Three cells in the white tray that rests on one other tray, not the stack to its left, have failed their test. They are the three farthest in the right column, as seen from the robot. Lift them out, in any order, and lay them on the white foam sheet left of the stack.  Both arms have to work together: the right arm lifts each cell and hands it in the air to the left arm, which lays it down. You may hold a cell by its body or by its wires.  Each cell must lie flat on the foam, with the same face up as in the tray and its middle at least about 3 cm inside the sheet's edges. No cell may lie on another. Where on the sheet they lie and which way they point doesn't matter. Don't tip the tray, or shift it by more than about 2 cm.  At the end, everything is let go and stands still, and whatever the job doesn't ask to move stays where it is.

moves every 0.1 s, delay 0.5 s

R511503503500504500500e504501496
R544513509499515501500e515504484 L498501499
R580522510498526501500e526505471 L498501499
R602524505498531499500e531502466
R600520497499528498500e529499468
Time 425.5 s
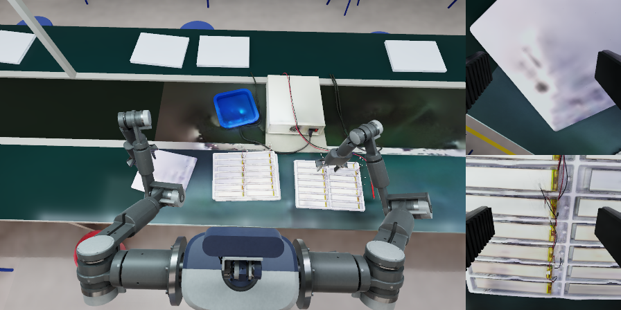C565 R614796364500600500600500498075e659752306 L406784367497600494577506564075e426761324

R571512493499518497500e520498477 L499501499
R532506495499507498500e508499490
R509501499
R504501499
R504501500
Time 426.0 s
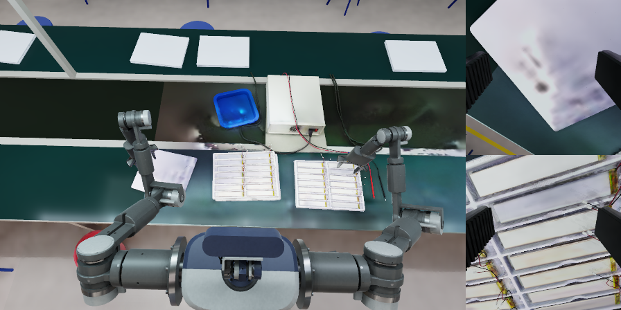C565 R646804367498600499593501462075e666753298 L406784367497600494577506564075e426761324

R504501500
R504501499
R502500499
R501500500
hold
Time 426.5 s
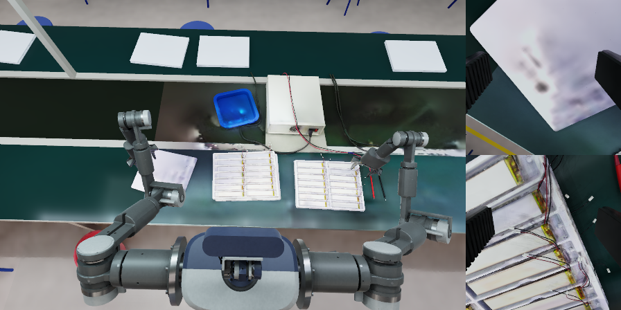C565 R658806366499600498588499452075e670753293 L406784367497600494577506564075e426761324

R501501500500500500460
R501502500500500500460
R501502500500501500460
R502502500500501500469
R502502500500500500488
R501502500
R501502500
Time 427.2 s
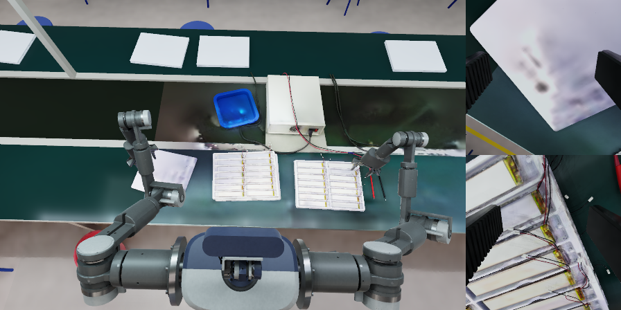C565 R659806366499600498588499452055e670753293 L406784367497600494577506564075e426761324

R501502500
R500503500
R500503500
R500502500
R500503500
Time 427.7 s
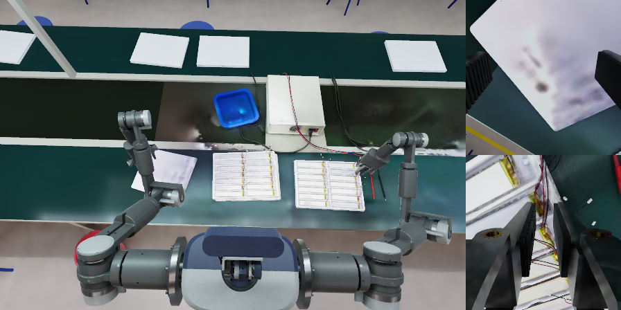C565 R659807366499600498588499452014e670753293 L406784367497600494577506564075e426761324

R500503500 Le494502500
R500503500 Le494502500
R500503500 L498500499
R500502500
R500502500
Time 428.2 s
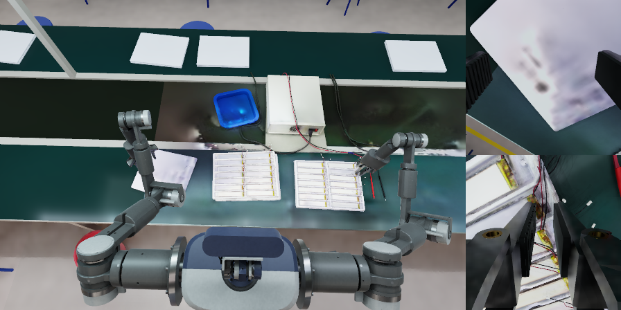C565 R660808366500600498587499452014e670753292 L406784367497600494577506564075e426761324

R500503500
R500503499
R500503500
R500503500
R499502500
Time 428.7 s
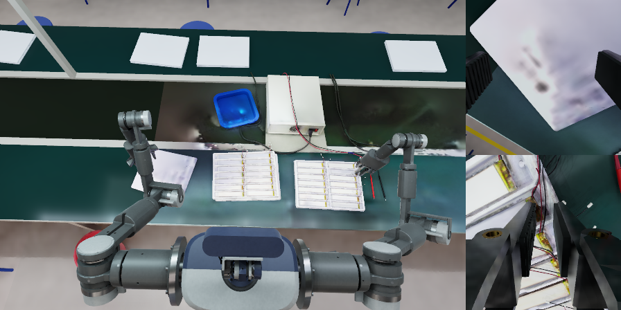C565 R660809366500600498587499451014e670754292 L406784367497600494577506564075e425761324

R500502500
R500500500
hold
hold
hold
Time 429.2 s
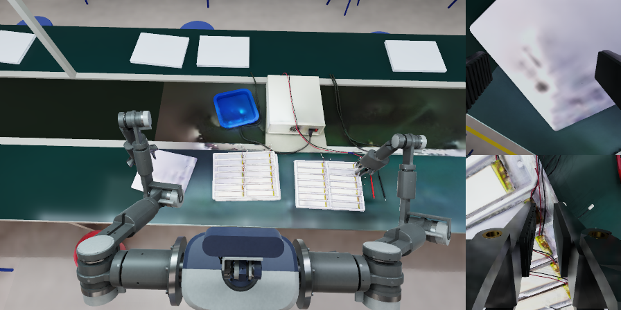C565 R660811366500600498587499451014e670754292 L406784367497600494577506564075e425761323

R500499500
R500498500
R500499500500500500485
R500499500500500500485
R500500500500500500494
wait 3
R500496500 L500500500501496500471
R499494501 L500500500502492500471
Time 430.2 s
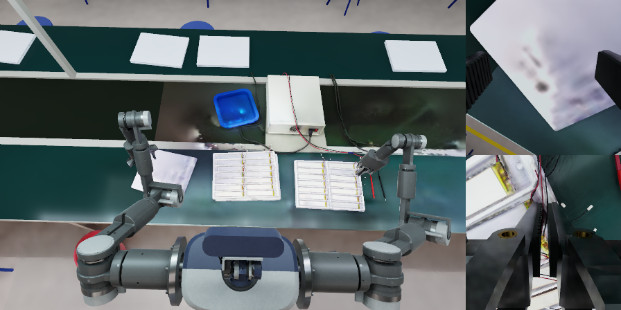C565 R660811366500600498587499451005e670754292 L406784367497600494577506564075e425761323

R499491503 L501500500502491499480
R499490503 L501500500501491499500
R500492508 L501500500501493500500
R501495513 L501500501501494500500
R500496514 L501500500501494499500
R499496514 L500500500501495499500
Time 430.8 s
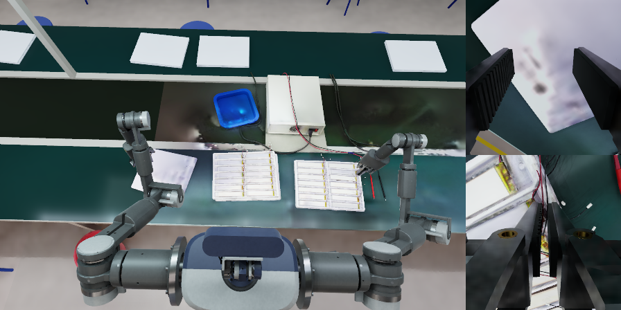C565 R660809366500600498587499451005e670754293 L405784367497600495571506570044e425762323

R499495514 L500500501502495500500
R499495514 L501500500501494500500
R499496510 L501500500500496499500
R499492506 L500497500501497500500e496500501
R500489505 L500495500501496500500e496500501
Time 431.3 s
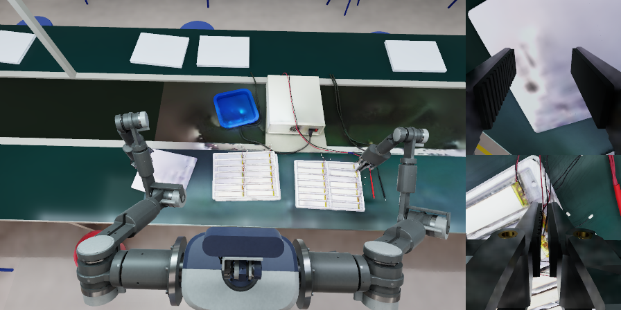C565 R660806372500600498587499451005e668751298 L405785366498600497561504579044e428761323

R500488505 L500495500501496500500
R500489505 L500495500501496500500
R500492504 L501496501
R500477503 L500487501501495499500
R500460503 L500477500502492499500
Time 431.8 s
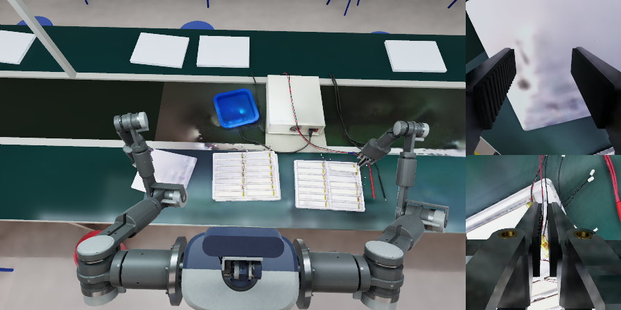C565 R660803376500600498587499451005e667749302 L406784367499600499554502584044e429761323

R500473504 L501484502502495500500
R500492503 L500495502
hold
hold
R498500501e499500501
